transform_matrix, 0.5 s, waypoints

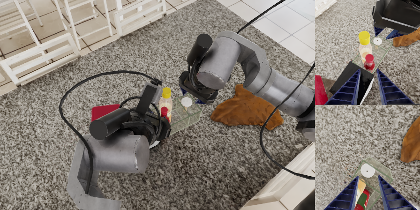R 447 -119 103, 34 -13 -93, -87 -42 -26, 43. L 416 34 169, 41 -65 -64, -85 -53 0, 36. Camera 121 230 770, 46 -30 -84, -55 -83 0
right matrix: 0.362 -0.867 0.341 0.447 -0.896 -0.425 -0.128 -0.119 0.256 -0.259 -0.931 0.103; gripper: 0.043
left matrix: 0.337 -0.848 0.409 0.416 -0.543 -0.530 -0.651 0.034 0.769 -0.003 -0.639 0.169; gripper: 0.036

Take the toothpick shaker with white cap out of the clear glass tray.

right matrix: 0.334 -0.888 0.315 0.448 -0.914 -0.387 -0.123 -0.115 0.231 -0.246 -0.941 0.099; gripper: 0.042
left matrix: 0.328 -0.864 0.383 0.420 -0.554 -0.504 -0.663 0.026 0.765 0.005 -0.643 0.167
